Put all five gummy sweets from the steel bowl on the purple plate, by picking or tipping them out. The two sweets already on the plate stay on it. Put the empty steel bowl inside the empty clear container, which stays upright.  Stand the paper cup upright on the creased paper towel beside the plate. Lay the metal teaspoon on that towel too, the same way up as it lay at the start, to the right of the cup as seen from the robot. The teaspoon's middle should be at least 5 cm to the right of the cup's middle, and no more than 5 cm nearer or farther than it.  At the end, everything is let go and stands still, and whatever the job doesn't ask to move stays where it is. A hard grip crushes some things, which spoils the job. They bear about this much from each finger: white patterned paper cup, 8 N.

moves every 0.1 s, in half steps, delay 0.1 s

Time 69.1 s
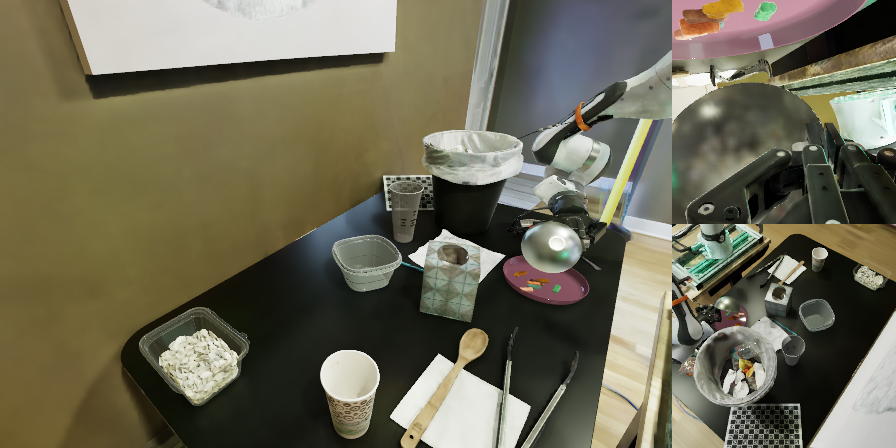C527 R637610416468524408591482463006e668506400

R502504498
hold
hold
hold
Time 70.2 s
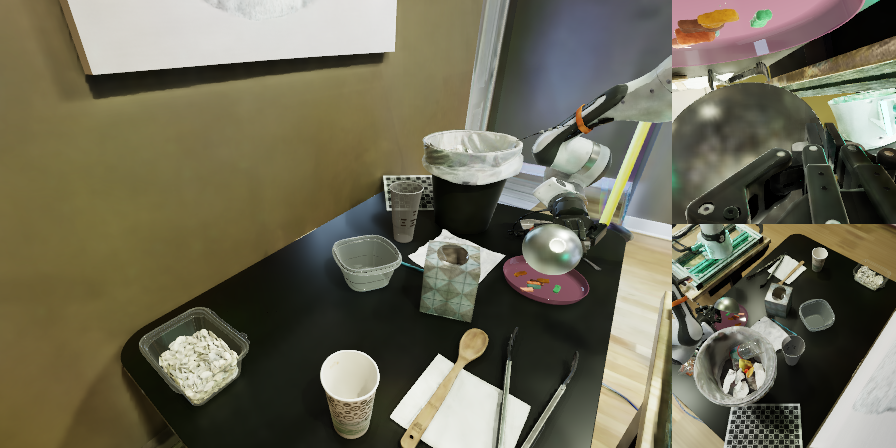C527 R637610416468526409591481463006e668504399

R485388515531512469495e492332431
R462356517518524456495e481332426
R440338518505536448495
R420334521493548443495
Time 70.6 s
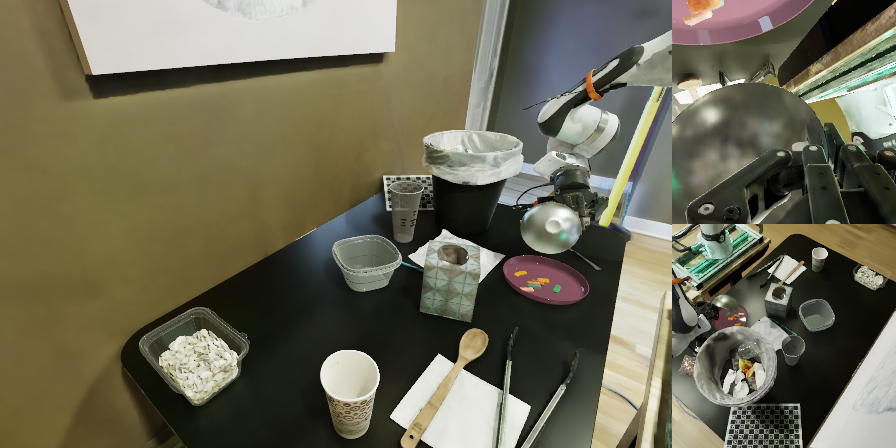C527 R634592422468540414583468454006e667488393

R408338521485554442495
R385356525479558442495
R367372528476560439495
R342402531476560439495
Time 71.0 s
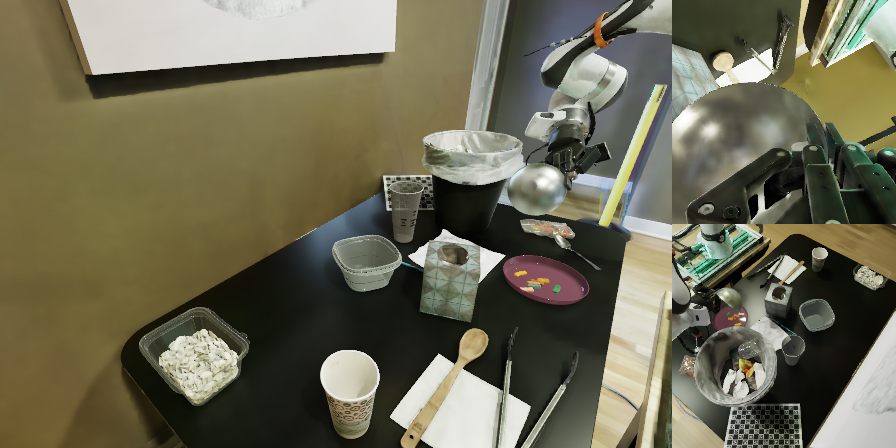C527 R619568428458544421555443439006e660474386

R328424532476558439495
R318452533477556442495
R314472535479556444495
R312490536479554446495
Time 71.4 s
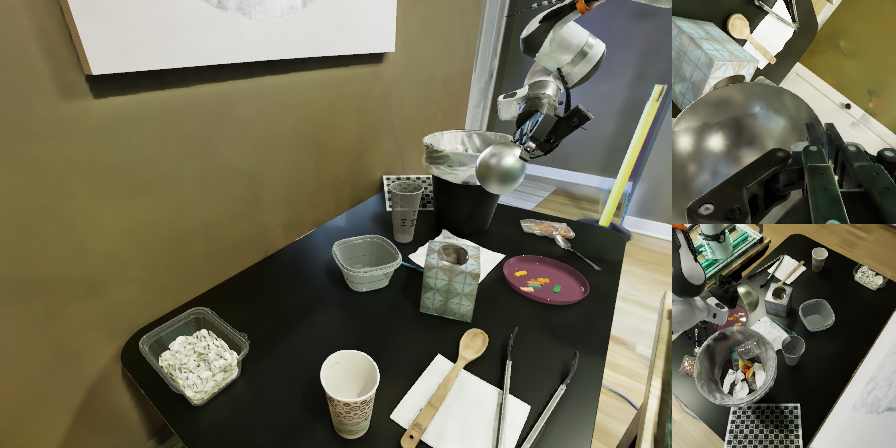C527 R593558433452548426518423438006e651469383

R314500539481554448495
R313508541481556448495
R311512544481556448495
R313520543479560446495
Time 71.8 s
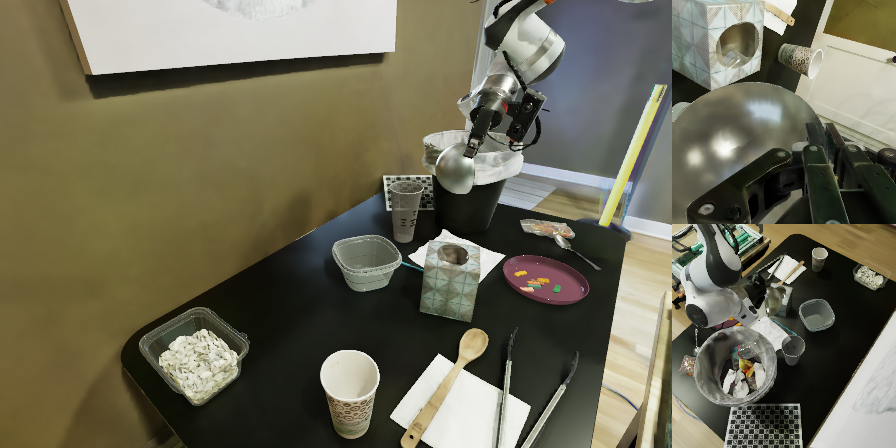C527 R565558436449555433482418446006e640469383

R315530543477564442495
R328544538474566439495
R340552535474568439495
R360560531474568439495
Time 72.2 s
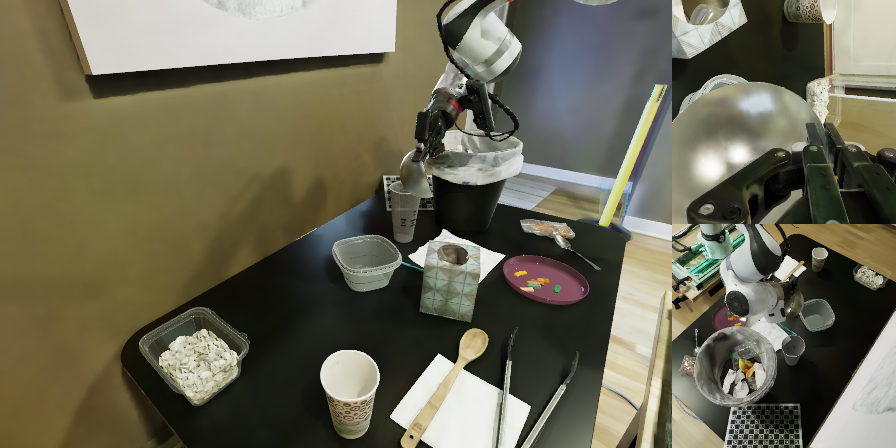C527 R538562439450564441444425466006e629471384

R375566528474568439495
R393574522474568437495
R408580517476568435495
R418586512476566433495
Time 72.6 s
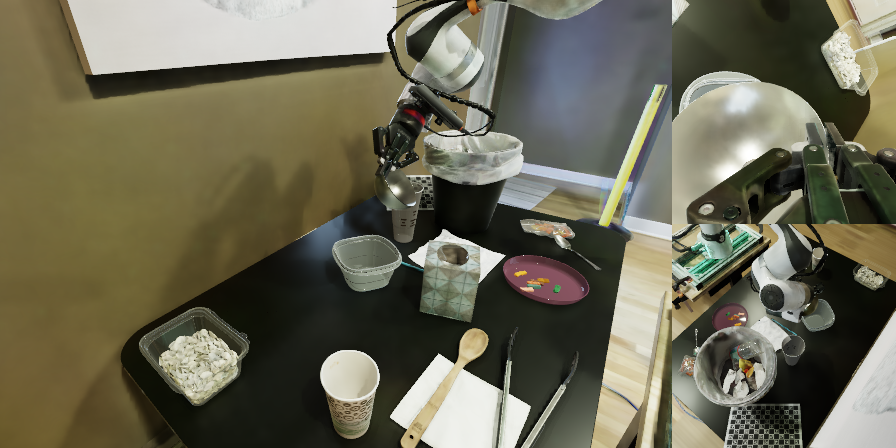C527 R521570438453571447417444499006e618476385

R425588509476564433495
R429586509478562436495
R431586511480562436495
R440598514483554444495
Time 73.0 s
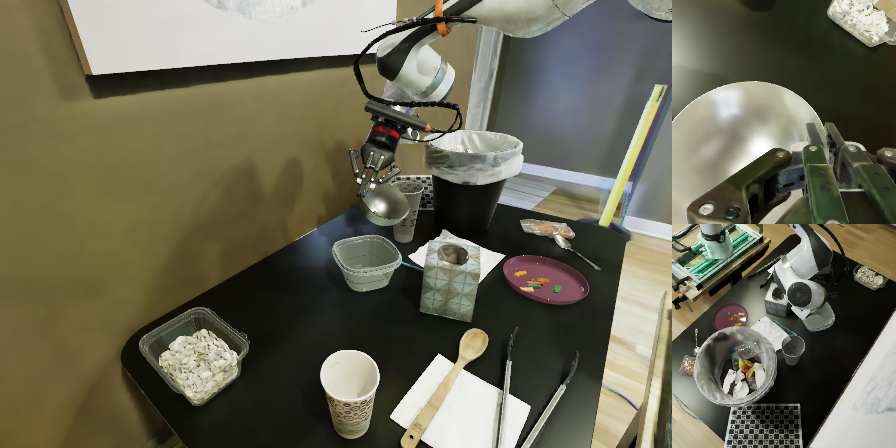C527 R510581435463577449408476530006e607483386

R446608515486546453495
R462614518493534467495
R476616522496524478495
R487598527501514486495
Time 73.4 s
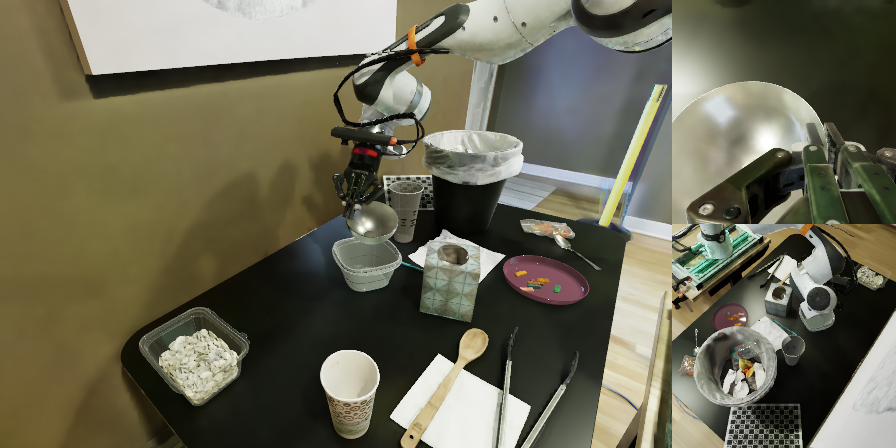C527 R504595433469580449412496547006e600493387

R493576527503510492495
R493546527505508494495
R492524525506506497495
R492512521506506497495
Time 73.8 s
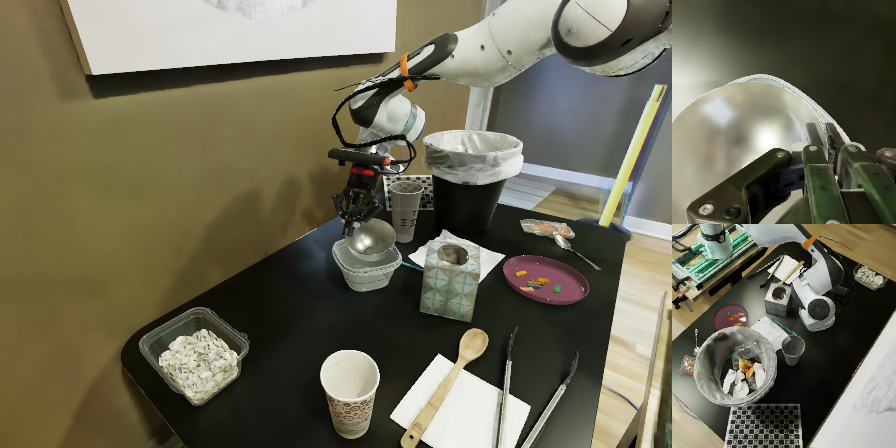C527 R504604434470580448413498549006e598499388

R492508519506506497495
R494510518506504497495
R495512516505504494495
R497512512504504496495
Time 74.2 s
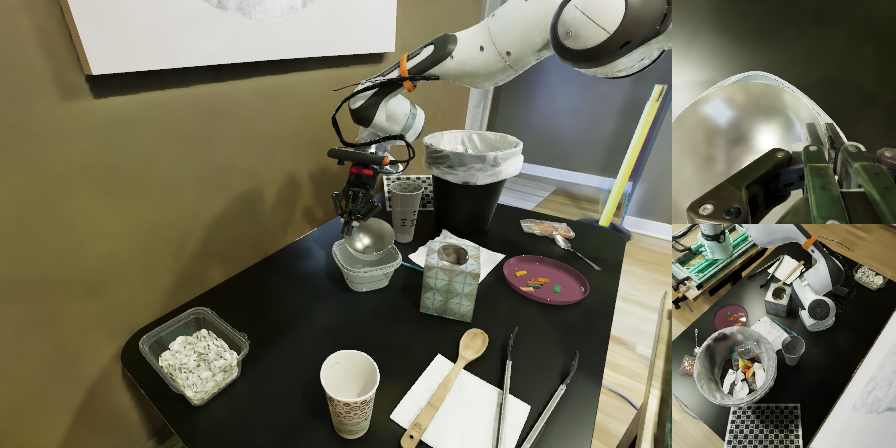C527 R504604436469581450413498550006e597500388

R497510508
R500508504
hold
hold
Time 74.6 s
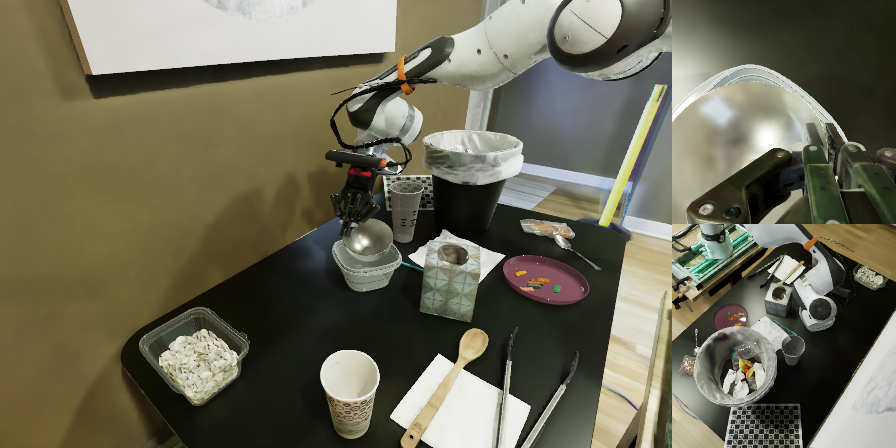C527 R503605437470582451414498551006e596501388

hold
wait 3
R500514498
R500532498
R500550498
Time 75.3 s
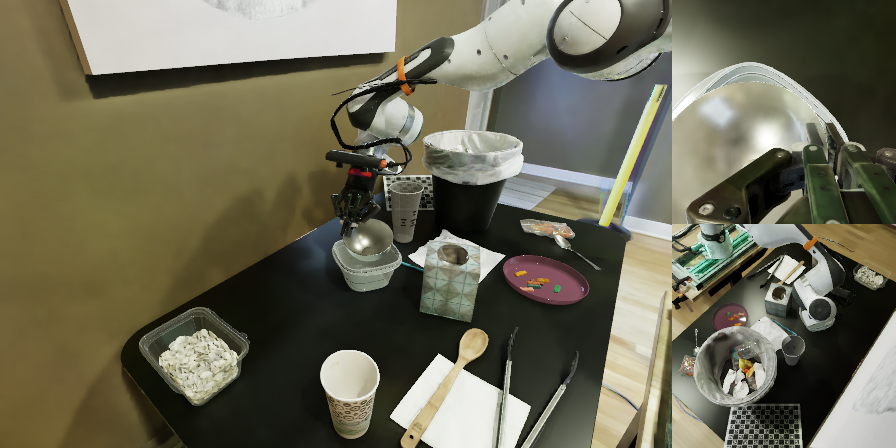C527 R503606437470582451414499551006e596502388

R498562500
R496568502
R496568502
R494556503
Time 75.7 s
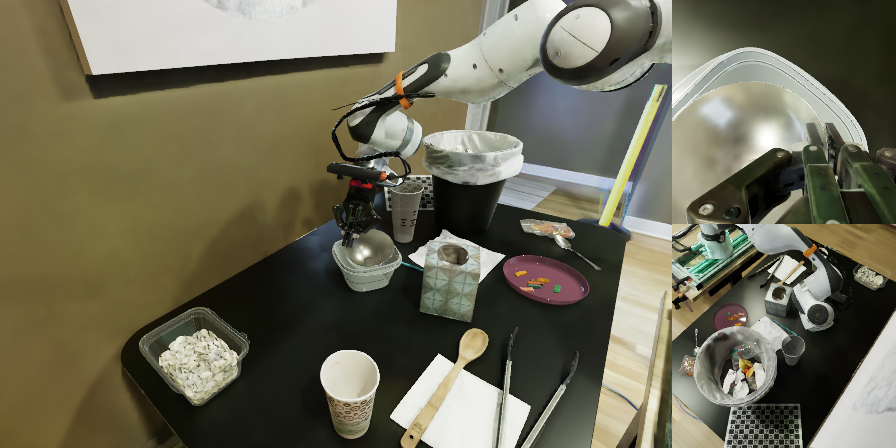C527 R504615436470582451415500552006e595506389

R494546503
R494526503502494504495
R494512503502494504495
R496504504502494502495
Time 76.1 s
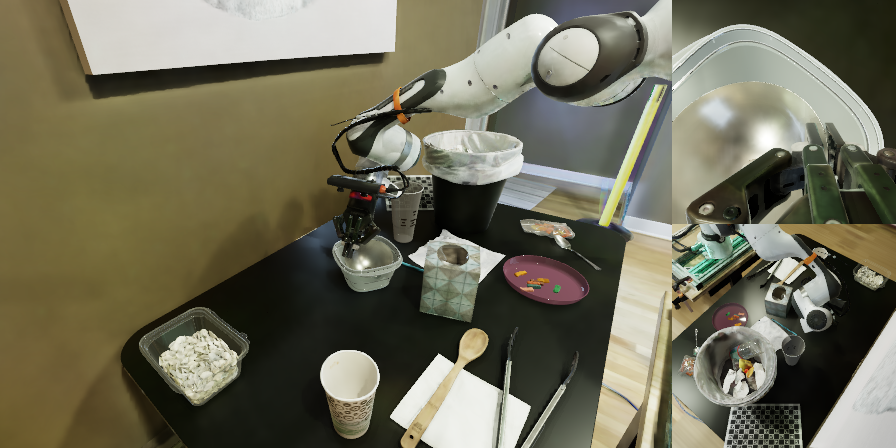C527 R504621437470582451415500553006e595510390

R496500502502494502495
R498500500502494502514
R500500498502494502509
R502502498500496502508
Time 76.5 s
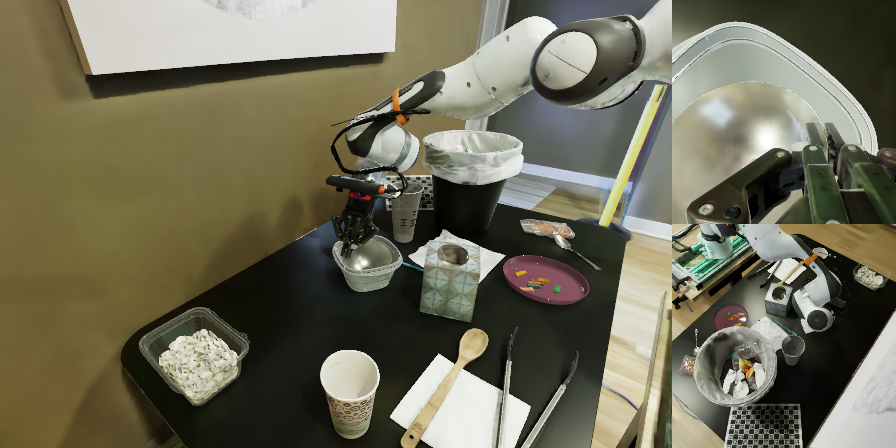C527 R503621437469582451415499552008e594511390

R504502498500496500506
R504502498
R504502498
hold
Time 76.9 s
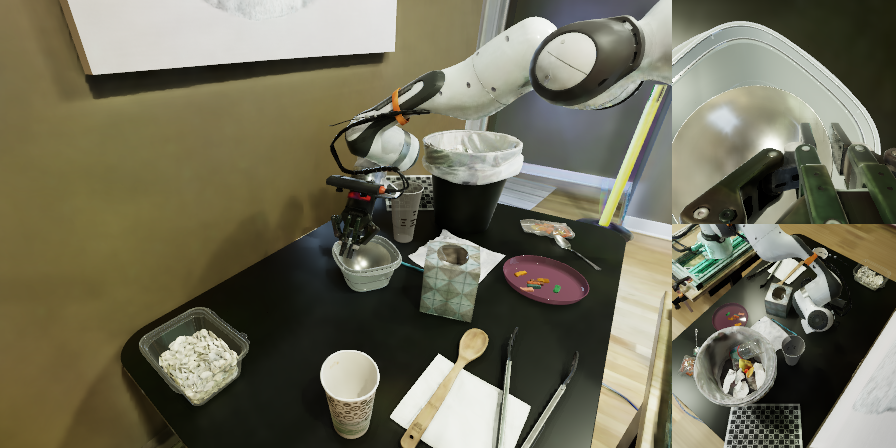C527 R503621437470582451414499551014e594511390

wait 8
R500476500
R500452500
R499418494
R501388488500500500500
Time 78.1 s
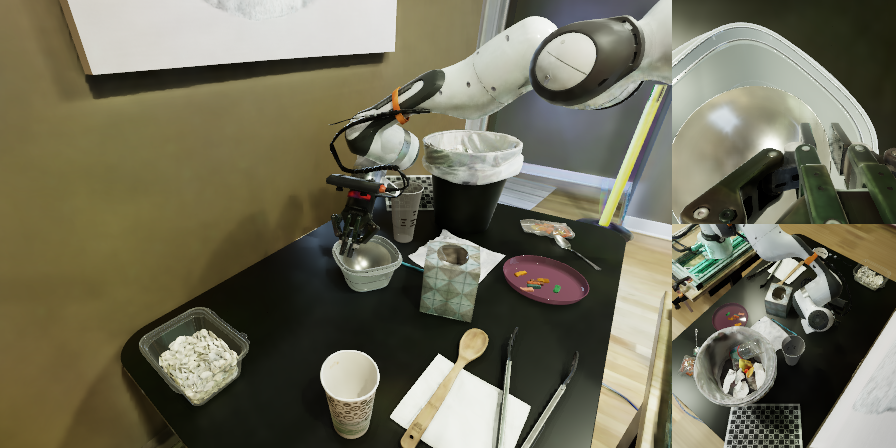C527 R503618437470582451413498550014e594510389

R500388454494492499500
R504402416490486499500
R501434365482474498500
R500460327480464500500
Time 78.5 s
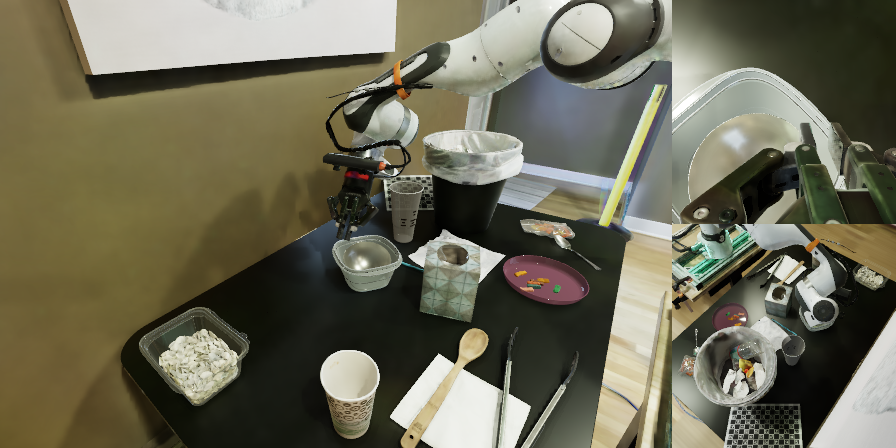C527 R501604430473580446410499543014e594502387

R500478305478456500540
R501486297478454502540
R503490297478452502540
R505492302478452502540
